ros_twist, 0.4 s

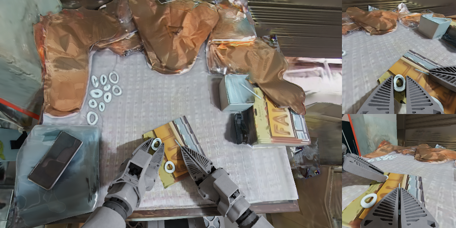R 520 -27 18, 76 54 -36, 57 -82 -1, 2. L 544 69 24, 66 -35 -67, -47 -88 0, 30. Camera 450 57 612, 32 -7 -94, -5 -100 6

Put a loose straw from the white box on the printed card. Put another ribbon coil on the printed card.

right_twist: {linear: {x: -0.003, y: -0.001, z: 0.019}, angular: {x: 0.00, y: 0.00, z: 0.01}}
right_gripper: {position: 0.014}
left_twist: {linear: {x: -0.002, y: 0.000, z: 0.015}, angular: {x: 0.00, y: -0.01, z: 0.01}}
left_gripper: {position: 0.044}
